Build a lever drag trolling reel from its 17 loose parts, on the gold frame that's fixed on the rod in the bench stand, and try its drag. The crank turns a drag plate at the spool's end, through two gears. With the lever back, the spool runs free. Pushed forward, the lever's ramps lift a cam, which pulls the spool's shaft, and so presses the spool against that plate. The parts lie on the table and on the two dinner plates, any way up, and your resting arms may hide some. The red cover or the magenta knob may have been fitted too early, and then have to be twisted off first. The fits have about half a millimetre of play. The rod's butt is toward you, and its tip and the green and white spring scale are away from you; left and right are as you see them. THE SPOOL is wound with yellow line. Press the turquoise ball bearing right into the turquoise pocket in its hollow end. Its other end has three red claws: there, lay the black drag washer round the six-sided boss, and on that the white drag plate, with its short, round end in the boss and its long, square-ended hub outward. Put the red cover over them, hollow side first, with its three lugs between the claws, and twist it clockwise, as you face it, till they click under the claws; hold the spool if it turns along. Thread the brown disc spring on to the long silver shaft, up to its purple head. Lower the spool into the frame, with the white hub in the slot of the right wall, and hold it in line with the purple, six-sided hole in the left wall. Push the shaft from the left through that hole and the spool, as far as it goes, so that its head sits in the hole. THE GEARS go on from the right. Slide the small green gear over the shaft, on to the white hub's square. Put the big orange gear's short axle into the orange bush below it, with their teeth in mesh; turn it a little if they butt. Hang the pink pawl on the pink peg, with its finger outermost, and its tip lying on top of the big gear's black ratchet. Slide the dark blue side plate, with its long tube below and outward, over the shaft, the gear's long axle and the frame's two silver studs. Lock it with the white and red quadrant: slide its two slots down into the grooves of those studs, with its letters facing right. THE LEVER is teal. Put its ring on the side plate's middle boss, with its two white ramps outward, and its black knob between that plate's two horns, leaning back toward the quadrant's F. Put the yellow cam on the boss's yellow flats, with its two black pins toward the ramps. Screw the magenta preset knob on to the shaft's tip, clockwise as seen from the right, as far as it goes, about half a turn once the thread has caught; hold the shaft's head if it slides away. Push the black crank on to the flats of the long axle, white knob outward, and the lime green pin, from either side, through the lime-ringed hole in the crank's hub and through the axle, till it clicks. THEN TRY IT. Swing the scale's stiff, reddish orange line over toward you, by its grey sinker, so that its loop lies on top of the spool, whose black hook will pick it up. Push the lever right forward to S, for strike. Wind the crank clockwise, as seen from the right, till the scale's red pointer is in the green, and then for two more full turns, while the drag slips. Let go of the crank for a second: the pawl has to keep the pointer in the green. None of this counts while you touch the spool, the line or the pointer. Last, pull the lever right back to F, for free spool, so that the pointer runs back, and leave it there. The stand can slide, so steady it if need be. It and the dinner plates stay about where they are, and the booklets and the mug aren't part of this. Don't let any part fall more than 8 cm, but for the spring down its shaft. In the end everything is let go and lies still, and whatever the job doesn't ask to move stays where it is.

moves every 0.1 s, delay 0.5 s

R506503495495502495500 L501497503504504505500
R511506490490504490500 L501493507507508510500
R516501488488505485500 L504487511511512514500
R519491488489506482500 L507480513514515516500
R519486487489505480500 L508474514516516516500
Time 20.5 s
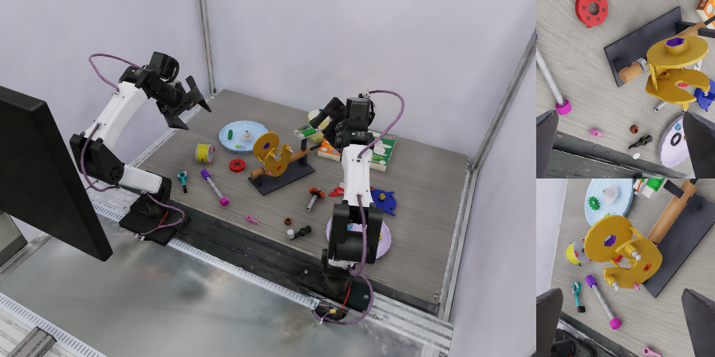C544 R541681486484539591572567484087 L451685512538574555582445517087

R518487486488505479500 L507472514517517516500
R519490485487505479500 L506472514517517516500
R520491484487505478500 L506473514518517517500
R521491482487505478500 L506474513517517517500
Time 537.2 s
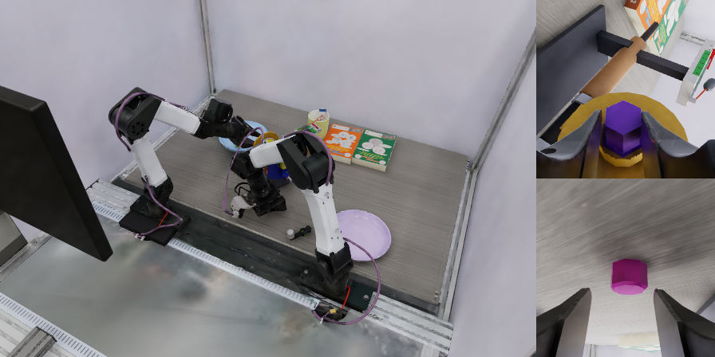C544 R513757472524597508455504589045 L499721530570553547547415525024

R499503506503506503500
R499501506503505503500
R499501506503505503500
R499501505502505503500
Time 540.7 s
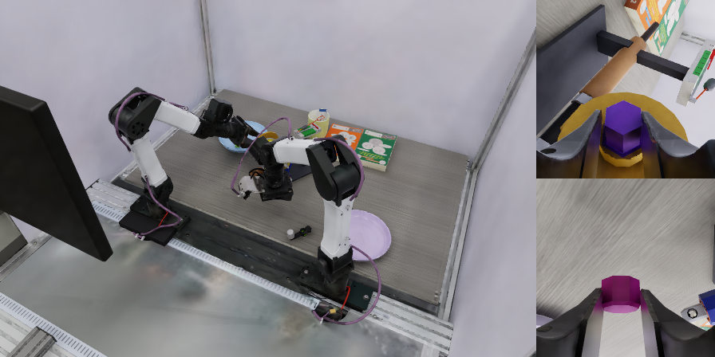C544 R517743472498597526481475595026 L499721530570553547547415525024

R495478511517509527490 L504501491498504499490
R495477512518509527490 L503501491498504499490
R494476513519509527490 L503501492498504499490
R494475514519509527490 L503501492498504499490
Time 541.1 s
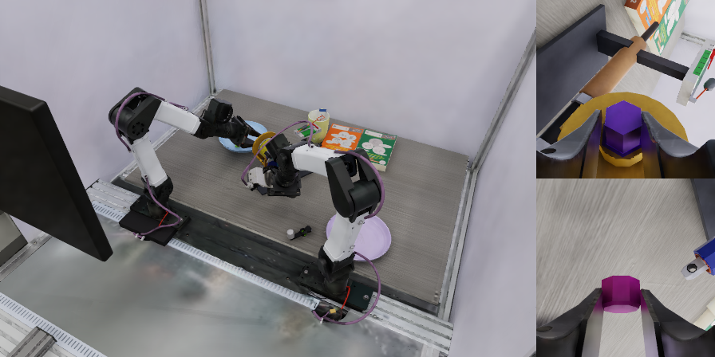C544 R519737472483590540498459591026 L499721530570553547547415525024

R494473516520509528490 L503501492498503499490
R494472517520509528490 L503501493498503499490
R494471517521509528490 L503501493498503499490
R494470517522508528490 L502501493498503499490
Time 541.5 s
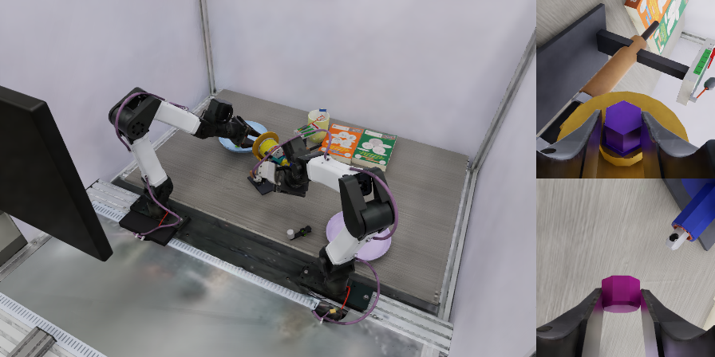C544 R521733473471579554517449584026 L499721530571553547547415525024

R494468517523508528490 L502501493499503499490
R495466517523508528490 L502501493499503499490
R497464519525509526490 L502501494499503500490
R500463519527509524490 L502501494499503500490
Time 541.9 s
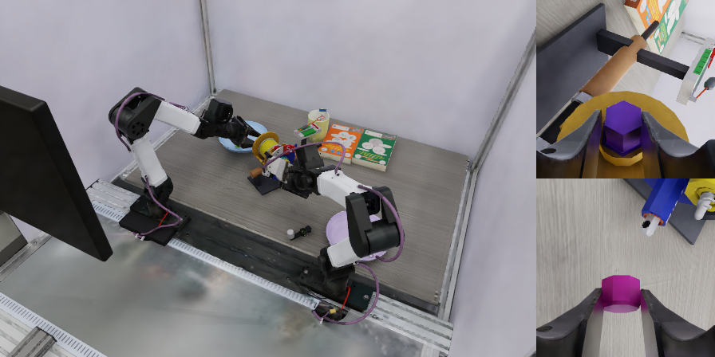C544 R522730475463564567537444574026 L499721530571553547547415525024

R500469517527507515490 L502501494499503500490
R500474515527506507490 L502501494499503500490
R497472514528504497490 L502501494499503500490
R495473513528502490490 L502501494
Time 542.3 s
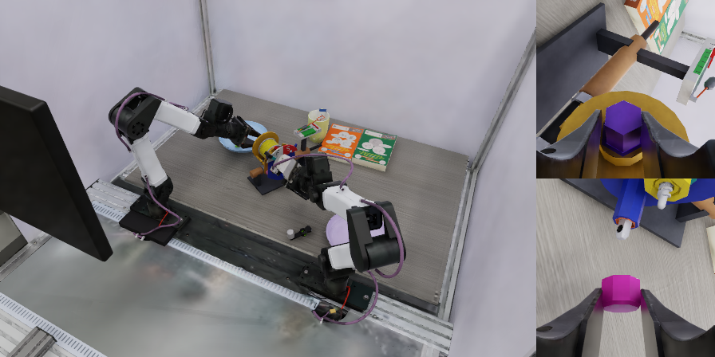C544 R523727478460546580556443561026 L499721530571553547547415525024

R494471512527501485490 L502501494
R496471511527501483490 L502500494
R497472510525501482490 L502501494
R496475508524501482490 L502501494
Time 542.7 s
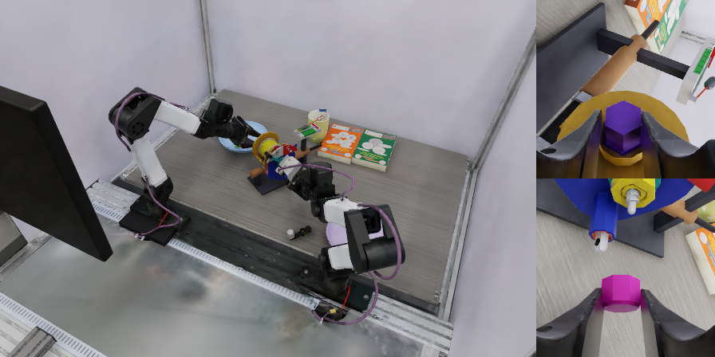C544 R524726481462530588564440548026 L499721530571553547547415525024

R497475507523501484490 L502501494
R497476507523501485490 L502501494
R498477506522501487490 L502501494
R498477506521501488490 L502501494
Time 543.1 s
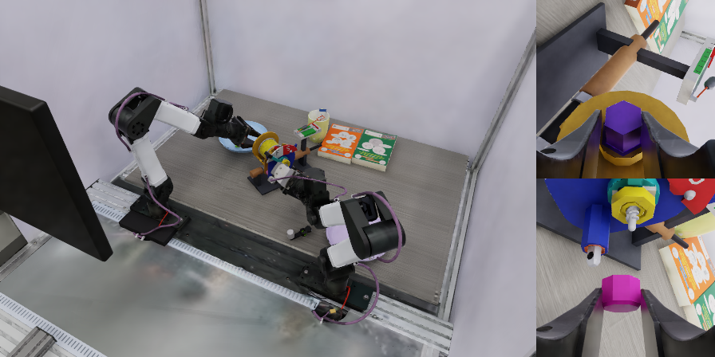C544 R522725483465523591551423539026 L499721530571553547547415525024

R497475505520501489490 L502501494
R496474505519500490490 L502500494
R495476505518500491490 L502501494
R495480505516500492490 L502501494
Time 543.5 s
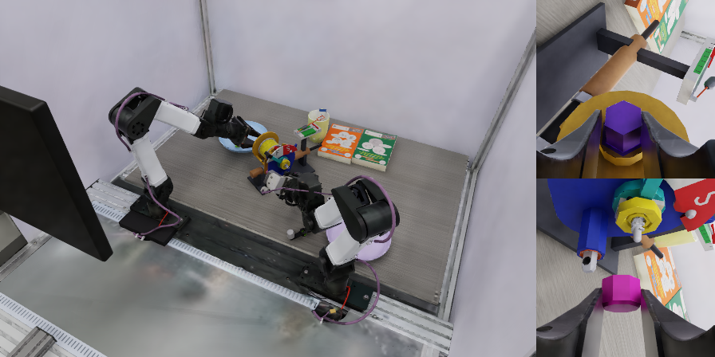C544 R521726485467519592535412531026 L499721530571553547547415525024

R496481503514500495490 L502501494
R496480503513500496490 L502501494
R496479504513500498490 L502501494
R496481503512500499490 L502501494
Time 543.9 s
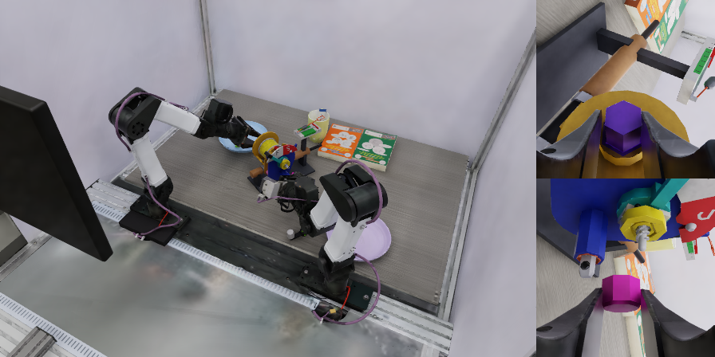C544 R520726487468515594523405523026 L499721530571553547547415525024

R495481504511500500490 L502501494
R495477504511500501490 L502500494
R495475504511500502490 L502501494
R495476503510500503490 L502501494
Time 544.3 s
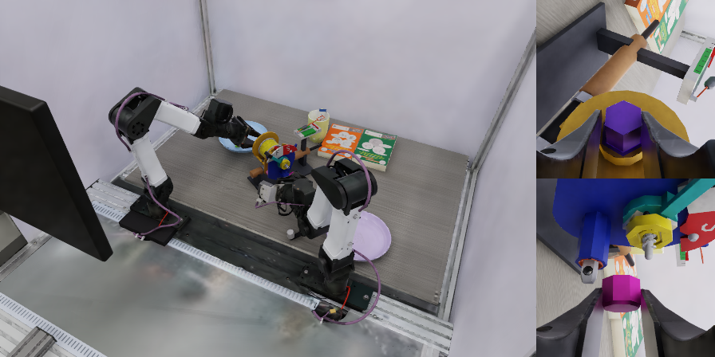C544 R520728488469514594515403519026 L499721530571553547547415525024

R495477503509500503490 L502501495
R495477503509500503490 L502501494
R496477503509500503490 L502501494
R496478503508500503490 L502500495
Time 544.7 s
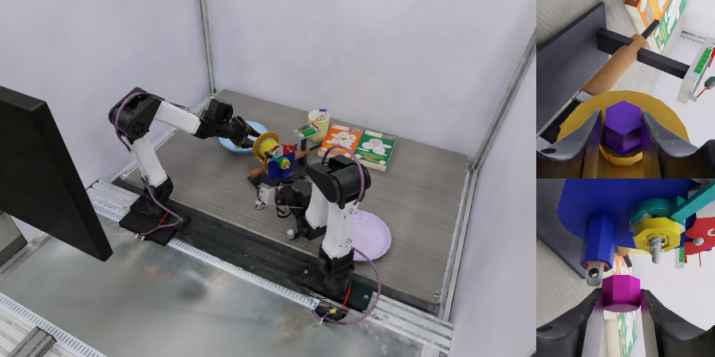C544 R519729488469514594512402518026 L499721530571553546547415525024

R497481503507500503490 L502500495
R498487502505500503490 L502501494
R500491501503500502490 L502500495
R500495500 L502500495
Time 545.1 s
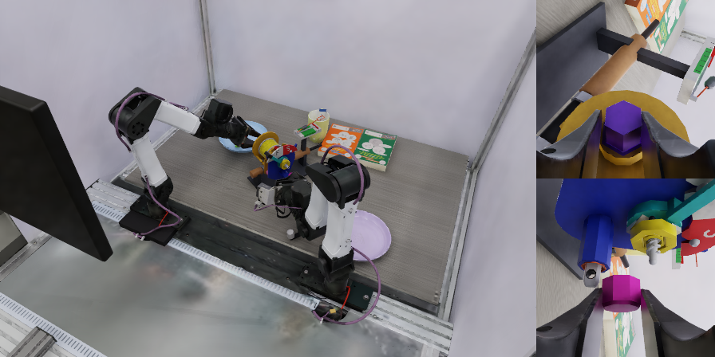C544 R519728488469512594511402517026 L499721530571553546547415525024

L502501495
L502501495
R500503500 L502500495
R500504500 L502500495
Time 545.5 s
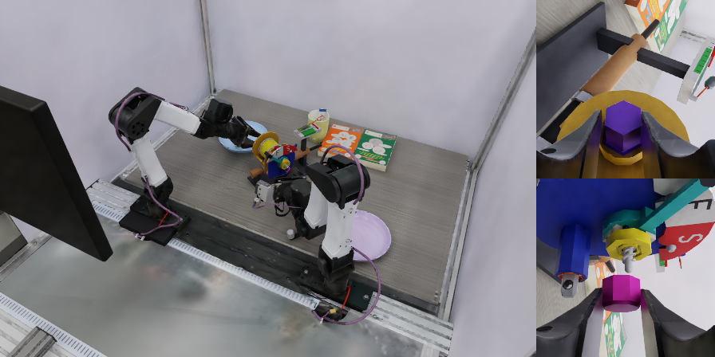C544 R518723489469506595514402511026 L499721530571553546547415525024

R500504500 L502500495
R499504501 L501501496
R498505502499499499490 L501500497499501500490
R498505503 L501500496
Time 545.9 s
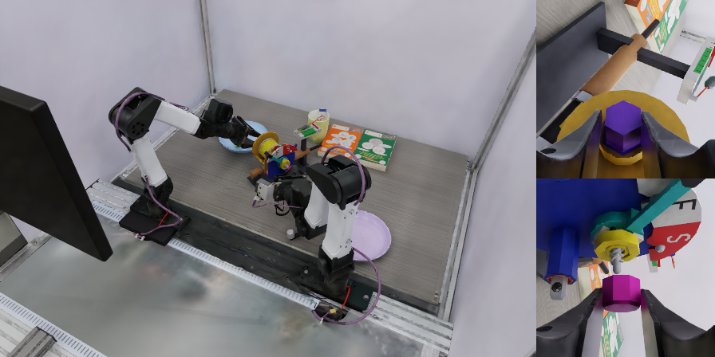C544 R518722489469505595514401509026 L499721530571553546547415525024

R497505503 L501500496
R497505503 L501500497
R497503503 L501501496
R497505503 L501500496
R498505502 L501501497
R498506502 L501500497
R497506502 L501501496
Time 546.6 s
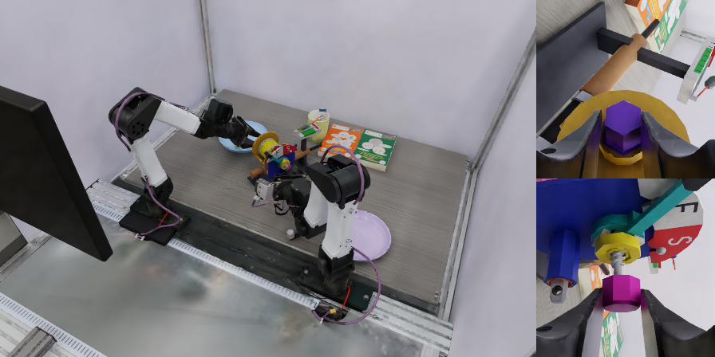C544 R518721490469504595514401509026 L499721530571553546547415525024

R497506503 L501501497
R497506503 L501500497
R497505503 L501500497
R497504502 L501500497
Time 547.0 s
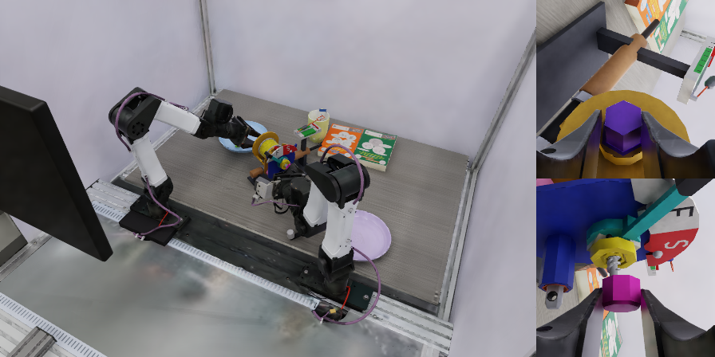C544 R517721491469504595515401509026 L499721530571553546547415525024

R497503502 L501501496
R497503501 L501500496
R498503501 L501501496
R499503500 L501501497
R499502500 L501500497
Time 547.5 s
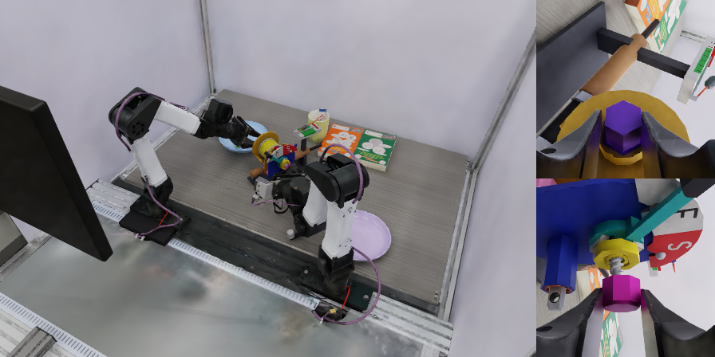C544 R517722491469505595514401510026 L499721530571553546547415525024

L501500496
L501500497
L501500496
R500500500 L501500497
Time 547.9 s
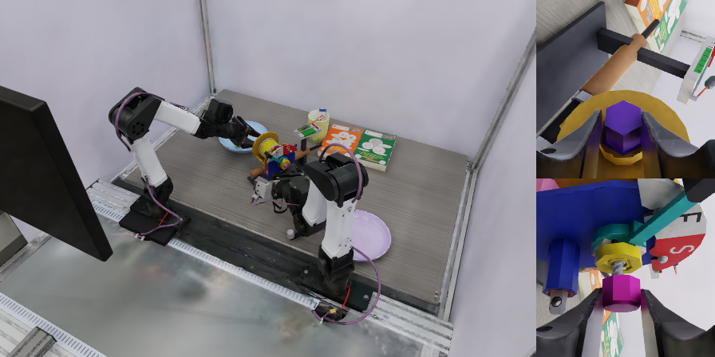C544 R517722492469505595514401510026 L499721530571553546547415525024

R499500501 L500500498
R499500502
R498500503
R498501503
R498501503
R498501503
R498501502
R498501503
R498501503
